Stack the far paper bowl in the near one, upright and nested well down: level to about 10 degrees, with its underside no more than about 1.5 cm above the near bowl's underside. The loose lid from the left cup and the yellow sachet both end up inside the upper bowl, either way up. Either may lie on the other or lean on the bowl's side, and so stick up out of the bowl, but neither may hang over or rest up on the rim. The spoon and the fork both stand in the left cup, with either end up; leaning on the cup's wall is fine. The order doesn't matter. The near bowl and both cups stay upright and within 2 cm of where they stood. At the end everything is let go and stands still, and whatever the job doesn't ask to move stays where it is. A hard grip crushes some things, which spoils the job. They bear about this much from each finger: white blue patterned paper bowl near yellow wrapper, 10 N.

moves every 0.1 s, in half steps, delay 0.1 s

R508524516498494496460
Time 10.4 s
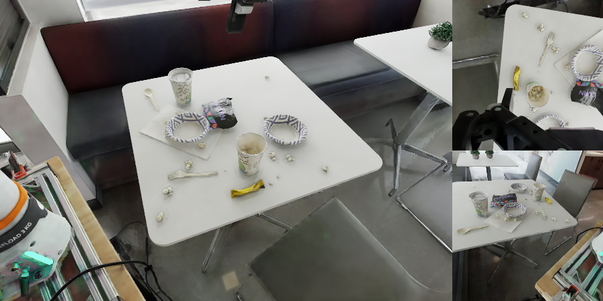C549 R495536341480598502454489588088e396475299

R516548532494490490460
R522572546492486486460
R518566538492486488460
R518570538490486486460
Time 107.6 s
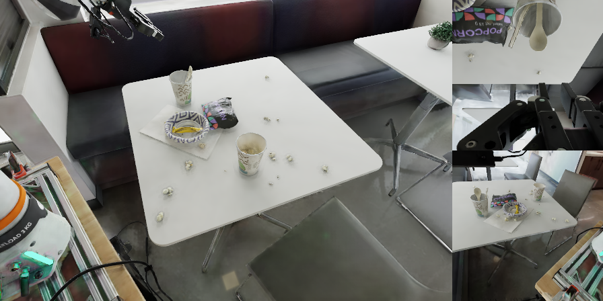C549 R445590452563573525464500593021e403482334

R498496498
hold
hold
R500504504
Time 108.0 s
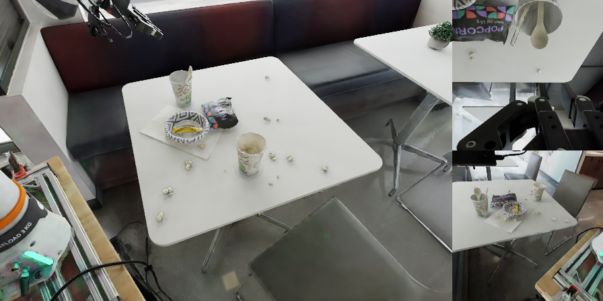C549 R445589451564573525463500593021e403481333

R500502504
R500502504
R500502504
R500502504
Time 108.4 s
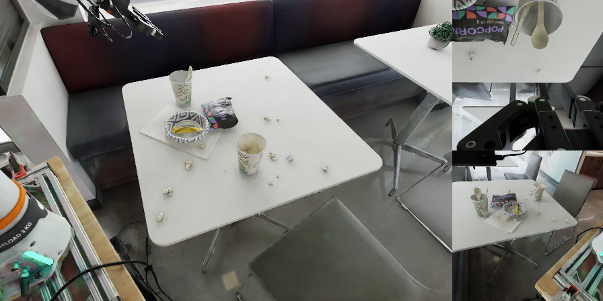C549 R445589451564573525464500593021e403481333

R500502504
R500502504
R500502504
R500502504
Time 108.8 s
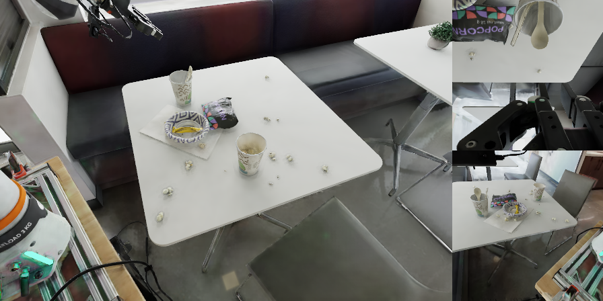C549 R445589451564573525464500593021e403481333

R500502504
R500502504
R500502504
R500502504
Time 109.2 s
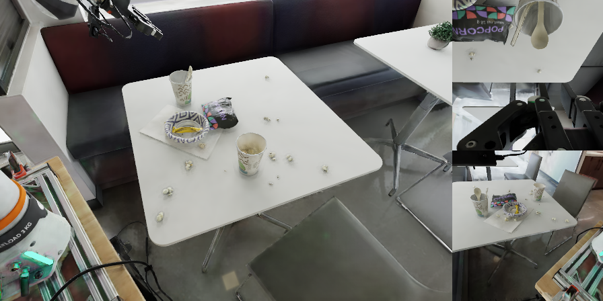C549 R445589451564573525464500593021e403481333

R500502504
R500502504
R500502504
R500502504
done
